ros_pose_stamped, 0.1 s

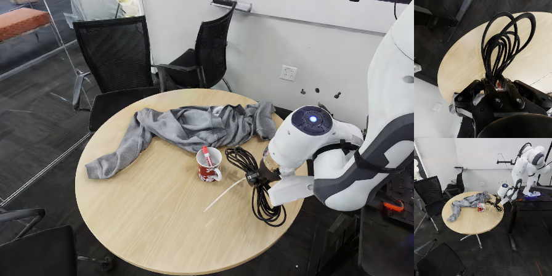R 457 129 128, 19 -18 -97, 73 68 2, 33. Camera 412 578 756, 32 -63 -71, -90 -44 -1
pose: {position: {x: 0.4569, y: 0.1289, z: 0.1283}, orientation: {x: 0.395, y: 0.909, z: -0.043, w: 0.123}}
gripper: {position: 0.0330}

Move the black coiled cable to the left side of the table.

pose: {position: {x: 0.4431, y: 0.1264, z: 0.1622}, orientation: {x: 0.398, y: 0.909, z: -0.047, w: 0.112}}
gripper: {position: 0.0004}
